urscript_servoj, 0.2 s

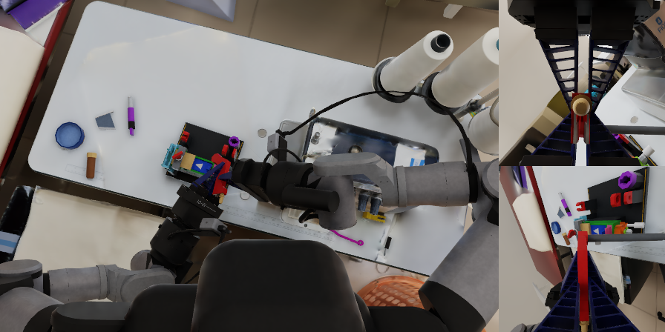R joints -75 -61 86 -130 -41 28 44, 289 54 228, 24 70 -67, -34 -59 -73, 13. L joints -17 52 -81 -111 -100 58 9, 315 56 215, 81 -58 8, -35 -59 -73, 12. Camera 145 -1 1159, 18 0 -98, 0 -100 0
servoj([-1.3045, -1.0561, 1.5005, -2.2688, -0.7211, 0.4894, 0.7624]) # right
rq_move(223) # right
servoj([-0.3052, 0.9079, -1.4163, -1.9326, -1.7450, 1.0094, 0.1521]) # left
rq_move(226) # left

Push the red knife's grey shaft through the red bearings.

servoj([-1.3070, -1.0564, 1.5032, -2.2684, -0.7211, 0.4870, 0.7635]) # right
rq_move(189) # right
servoj([-0.3052, 0.9077, -1.4151, -1.9325, -1.7453, 1.0101, 0.1519]) # left
rq_move(255) # left
